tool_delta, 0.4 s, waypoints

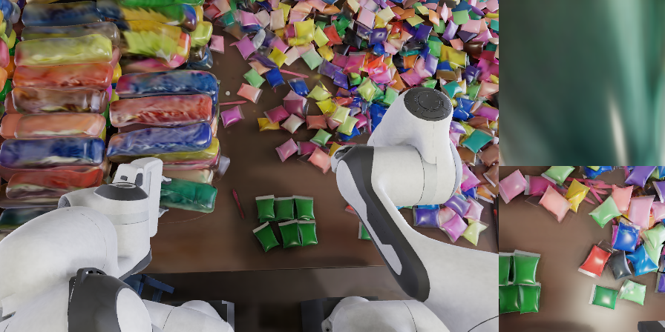R 263 757 285, 1 100 -1, 100 -1 4, 78. L -236 918 280, 50 78 37, 13 -49 86, 59. Camera 1066, -1 93 37, 100 2 0

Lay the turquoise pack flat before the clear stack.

R500500500500500500501 L478469480532478532460
